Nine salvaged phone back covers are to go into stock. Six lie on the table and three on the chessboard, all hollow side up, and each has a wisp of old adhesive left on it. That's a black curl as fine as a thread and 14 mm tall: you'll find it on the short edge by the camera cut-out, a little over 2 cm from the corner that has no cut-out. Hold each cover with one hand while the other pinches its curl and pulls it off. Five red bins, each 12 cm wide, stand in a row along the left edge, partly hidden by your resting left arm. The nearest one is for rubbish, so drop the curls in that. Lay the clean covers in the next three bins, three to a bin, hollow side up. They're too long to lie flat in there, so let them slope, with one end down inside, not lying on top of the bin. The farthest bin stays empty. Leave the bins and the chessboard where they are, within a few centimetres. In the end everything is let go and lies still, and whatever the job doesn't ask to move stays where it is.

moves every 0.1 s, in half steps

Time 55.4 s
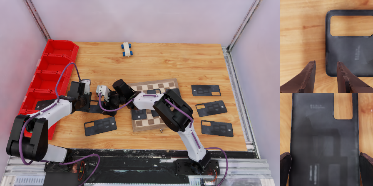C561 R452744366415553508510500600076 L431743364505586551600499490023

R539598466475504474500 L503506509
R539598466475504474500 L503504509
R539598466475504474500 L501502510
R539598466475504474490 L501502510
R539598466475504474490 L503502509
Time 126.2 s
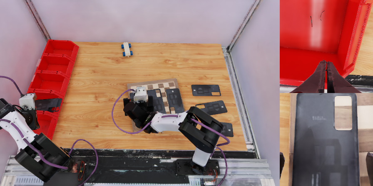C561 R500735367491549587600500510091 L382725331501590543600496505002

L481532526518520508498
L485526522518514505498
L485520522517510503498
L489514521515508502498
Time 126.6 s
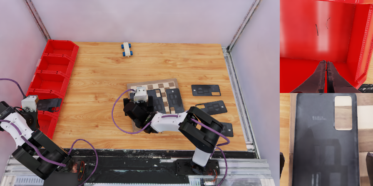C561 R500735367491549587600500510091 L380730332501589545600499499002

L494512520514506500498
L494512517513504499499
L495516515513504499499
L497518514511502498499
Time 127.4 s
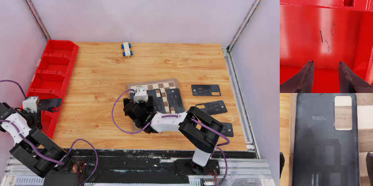C561 R500735367491549587600500510091 L378733333501589545600500498027

L502500511511502498500
L502500511511502498500
L502498511510502496500
L501496510507502499500
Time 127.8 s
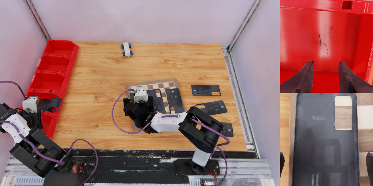C561 R500735367491549587600500510091 L379733334502588548600499498027

L500496506
L500498503
hold
hold
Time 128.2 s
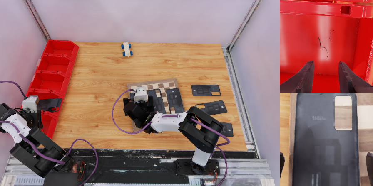C561 R500735367491549587600500510091 L379733335503587550600499497027

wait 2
R503508500 L503476500500500500496
R506512497497500500500 L507454502
R506516497 L522430509500506500500
R506520497 L538412520501510501500
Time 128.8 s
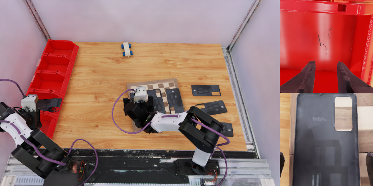C561 R500735367491549587600501510091 L379728336503586551600500496024

R507522496494500497500 L554410523500514500500
R507524496494500497500 L576436522497516497500
R507528496493500496500 L584460523495518494500
R506528495493500496500 L590478523493518496500
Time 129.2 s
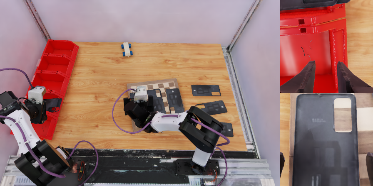C561 R500735367491548587600501509091 L390719341510585552598500481024

R506528495493500496500 L560486515493510498500
R506532492492500494495 L556488516493508501500
R507534490492498494495 L557492520494510503500
R510538488490498493500 L574494529496516504500
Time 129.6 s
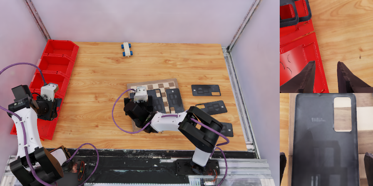C561 R500736367491549587600501509087 L402719344518586548595497469024

R509536489490498493500 L553492524498510504500
R512540486489498491495 L546492528501508504500
R516546482489498488495 L548494534503508506500
R518548481488498487500 L566496542503516506500
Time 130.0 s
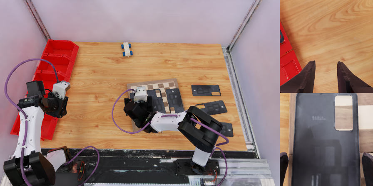C561 R500736367491549586600501510083 L413719348524586545591497458024

R520548481488498487500 L551498537503512506500
R523552478485498487500 L547498538501508504500
R523554475484498485500 L549496544504510504500
R526560473482496484500 L570496552505516506500
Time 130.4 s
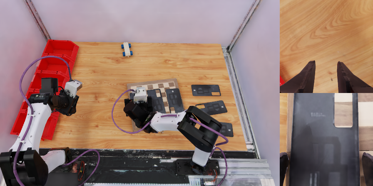C561 R500738366491551586599499510083 L423721351529587540585496448024

R526558475484498482500 L554490549507512504500
R529560473482498484500 L552486553510510505500
R532566470479496481500 L555484556510510505500
R535572464478496479500 L573486560510518505500
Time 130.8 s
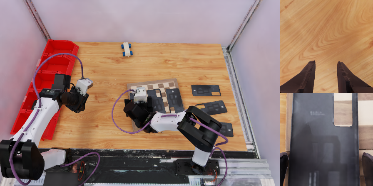C561 R500738366491551585599499510082 L433722355533587537579496438024

R535572464478496479500 L559486552508512503500
R535572464480496478500 L556488551510512505500
R535572464480496478500 L560486553511512503500
R535572464480496478500 L579486561511518503500
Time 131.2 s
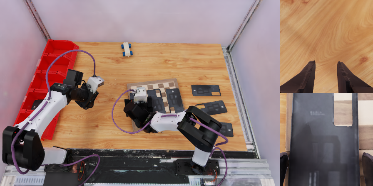C561 R500738366491551585599499510082 L443722360537587533571496429024

R537570466480496478500 L562488552510514502500
R537572466480496478500 L562488552510514502500
R535570467480496478500 L565488552510516502500
R537570466478496477500 L584488558510522502500
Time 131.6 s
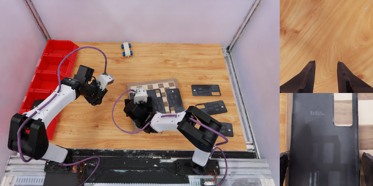C561 R500738366491551585600500510082 L453723365541587529563497423024

R537568466478496477500 L568490549510516502500
R537568466480496475487 L568492546510518502500
R537568466480496475487 L571490546510522502500
R537568466478496477490 L589488554511528500500
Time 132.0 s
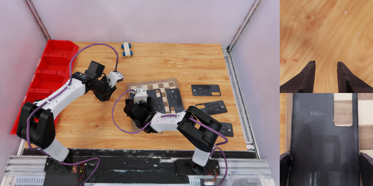C561 R500738366491551586600500510076 L463724370543586526555498417024

R538568467478496477493 L574492544508522500500
R538568467478496477493 L572496536506522500500
R535568467478496477494 L577494538506524500500
R537568466478496477504 L592492546507530499500
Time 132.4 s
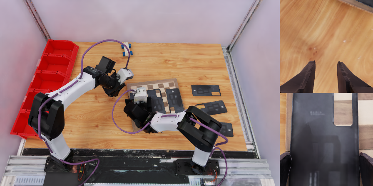C561 R500738366491551586600500510076 L474724377546586523545500411024

R535568467478496477490 L574496529504524499500
R535568467478496477490 L569510521501526501500
R535568467478496477504 L563514518501526501500
R535568467478496477500 L570514525501528501500
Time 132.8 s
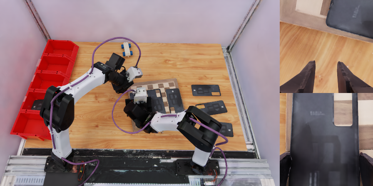C561 R500738366491551586600500510076 L483726382549585519534501406024

R535568467480496478500 L566518518501526501500
R535568467480496478490 L548512510500520500500
R535568467478496477504 L538510506500516500500
R537568466478496477500 L532506505500514500500
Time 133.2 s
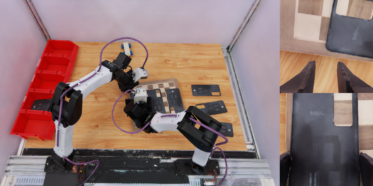C561 R500738366491551586600500510076 L489729384550585514526501403024

R537568466478496477500 L534508507503512500500
R535568467478496477500 L531510504501512501500
R535568467478496477500 L528510501501512501500
R535568467478496477500 L531506504501510499500
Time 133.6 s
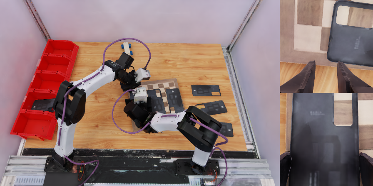C561 R500738366491551586600500510076 L492732385550586512522501402024

R535568467480496478490 L530506505501510499500
R535568467480496478504 L528506504501510499500
R535568467478496477500 L527502502501508499500
R537568466478496477500 L521500499500506500500
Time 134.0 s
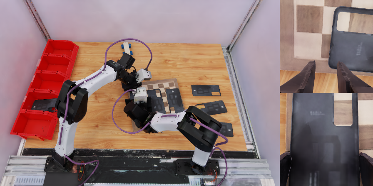C561 R500738366491551586600500510076 L493733385551586511519501402024

R537568466478496477500 L520496501
R535568467478496477500 L518494499
R535568467478496477500 L517496498
R535568467478496477500 L516498496
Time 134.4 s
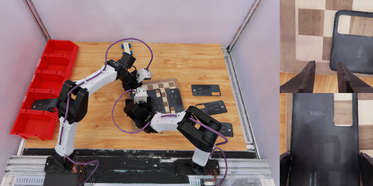C561 R500738366491551586600500510076 L494733386551585511519501402024

R535568467480496478500 L513498496
R535568467480496478490 L507500496
R535568467478496477504
R537568466478496477500
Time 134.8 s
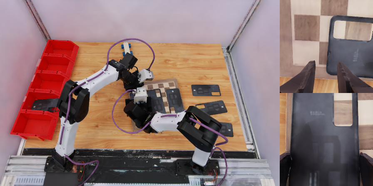C561 R500738366491551586600500510076 L496733385551585510517501402024

R537568466478496477500
R535568467478496477500
R535568467478496477500 L499508501
R535568467478496477490 L497514500499500501500
R535568467480496478504 L496518498
R535568467480496478500 L496524498496500504500
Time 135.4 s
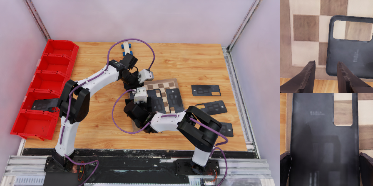C561 R500738366491551586600500510076 L496734385551586509517500401024

R535568467478496477500 L496526498
R537568466478496477500 L496524498
R537568466478496477490 L497516500
R535568467478496477504 L499510501499500501500
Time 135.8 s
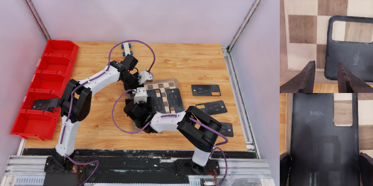C561 R500738366491551586600500510076 L495737385549587507517499401024

R535568467478496477500 L499508501
R535568467478496477500 L499508501
R535568467480496478500 L497504500
R535568467480496478500
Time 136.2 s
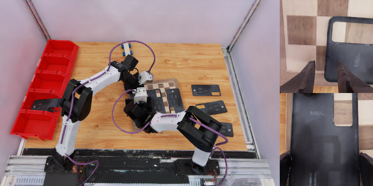C561 R500738366491551586600500510076 L495738385549587507517498401024

R535568467478496477500
R537568466478496477500
R537568466478496477500
R535568467478496477500
R535568467478496477500 L499500501500500500476
R535568467478496477500 L499500501500500500476
R535568467480496478500 L499500501500500500485
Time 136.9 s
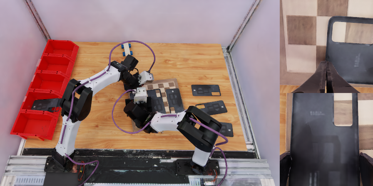C561 R500738366491551586600500510076 L495738385549587507517498401001

R535568467480496478500
R535568467478496477500
R537568466478496477500
R537568466478496477500 L500494503501498499500
R535568467478496477490 L504488504503500497500
R535568467478496477504 L505482506504500496500
R535568467478496477500 L507474507507500493500
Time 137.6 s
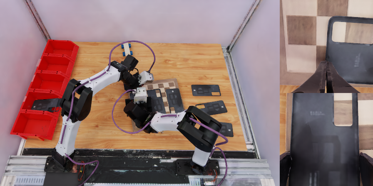C561 R500738366491551586600500510076 L495738385549587507517498401001

R535568467480496478500 L507462510510498493500
R535568467480496478490 L507450516512498492500
R535568467478496477504 L508440517513498491500
R537568466478496477500 L508430520515498489500
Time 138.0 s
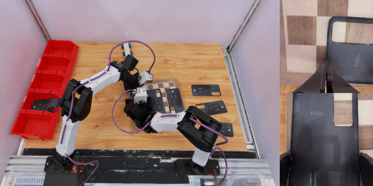C561 R500738366491551586600500510076 L495738385549587507517498401001

R537568466478496477500 L509432519515498489500
R535568467478496477500 L509432519515498489500
R535568467478496477500 L511432517515498489500
R535568467478496477500 L511432517515498489500
R535568467480496478490 L511434517515498489500
R535568467480496478490 L511436517515498489500
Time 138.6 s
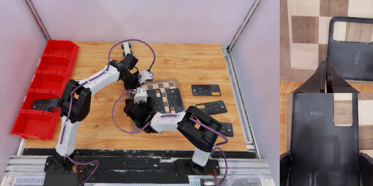C561 R500738366491551586600500510076 L496733386551585510517501401001

R535568467478496477504 L508452514512498492500
R537568466478496477500 L501494504
R537568466478496477500 L497532497494500505500
R535568467478496477500 L495546494490500507500
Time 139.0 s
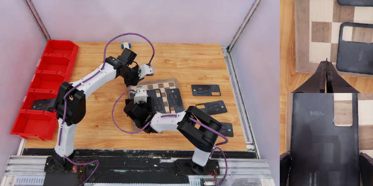C561 R500738366491551586600500510076 L498724388555582516517507402001

R535568467478496477500 L495544494490500507500
R535568467478496477500 L495542494493500507500
R535568467478496477500 L495530494494500505500
R535568467480496478500 L496516496
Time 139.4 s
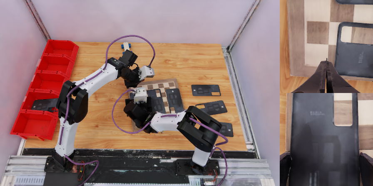C561 R500738366491551586600500510076 L497728388554583513517505402001

R535568467480496478500 L496508496
R535568467480496478500 L496506496
R537568466480496475500 L496506496
R537568466478496477500 L497504497
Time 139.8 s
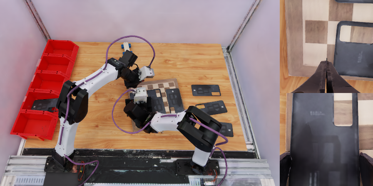C561 R500738366491551586600500510076 L497729387553584513517504402001

R537568466478496477500
R537570466478496477500
R535568467478496477500
R535568467478496477500 L476498492500492500500
R537568466478496477490 L457496483499484501500
R535568467478496477504 L432486474500474500500
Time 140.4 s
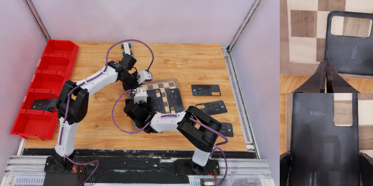C561 R500738366491551586600500510076 L493735383550586509519499402001

R535568467478496477500 L421452483507466496500
R535568467478496477500 L420426493516462491500
R535568467480496478490 L450426508519470488500
R526550475485496484504 L449442504516470491500
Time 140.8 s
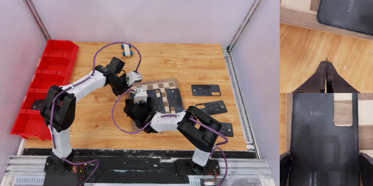C561 R500738366491551586600500510076 L481730379548586517533500406001

R518534484489498488500 L443456498510470493500
R510520490495498494500 L424466483507464496500
R510518490495498494500 L441460495509470495500
R506512495496498496514 L442452497513470493500
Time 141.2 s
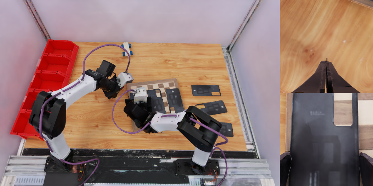C561 R500738366491551586600500510077 L470729374545586523546499411001

R502506496499498499500 L442454497513470493500
R497500500501500501496 L423464485507466496500
R500500500500500500488 L439464494509472497500
R497492503503500503500 L439462494510472496500
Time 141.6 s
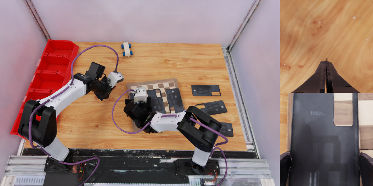C561 R500738366491551585599501510076 L460727372542586530558500418001

R496484507505502506508 L437466485509470497500
R491478511507502507507 L419470475504466499500
R491478511507502507506 L437468488507472499500
R488468514510504510509 L437468485506472497500
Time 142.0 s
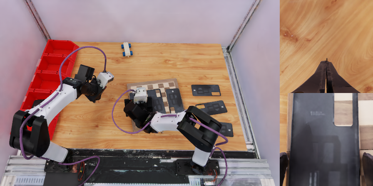C561 R500738366491551585599501510085 L450724369538585537569501427001

R485458519512504513509 L431476476503470500500
R481450523516506518506 L416480466500466500500
R482450522515506516500 L433476475503472500500
R492434521514506515500 L434476474503474500500
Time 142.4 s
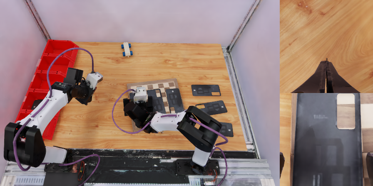C561 R499737367490550586599502510092 L440722365533585542578500438001

R504418519514506512500 L432480471500472500500
R511402517514506512500 L416484463497468500500
R509412516512504510500 L434482471500474500500
R535430514508504506500 L439482470500476500500
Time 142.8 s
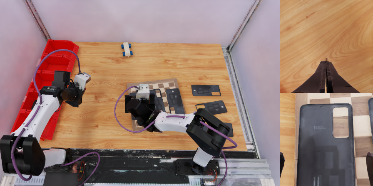C561 R501728368489546588599507509092 L429721361526585546586500450001

R559450510506502503500 L436484467500476500500
R583460507 L422486461497470500500
R567472498 L439486470500476500500
R564482495 L445486467500480500500
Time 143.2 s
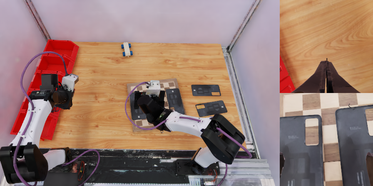C561 R512723370491544589599508505092 L418719357519585548593500464001

R562492494501494499500 L440488465499480499500
R581502493500494497500 L425488461499476499500
R561490501 L443488468500482500500
R554482502507494504500 L449490469501486499500
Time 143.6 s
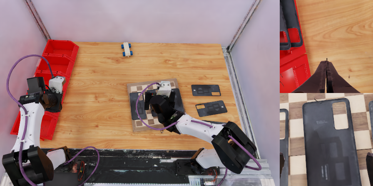C561 R525724368493547588600506504092 L406719353511586550598500478001

R554484502507492504500 L449492469501486499500
R574490500506492503500 L432492462500478497500
R555484503506494503500 L447492470501484499500
R538480503507492504500 L451492471501486499500
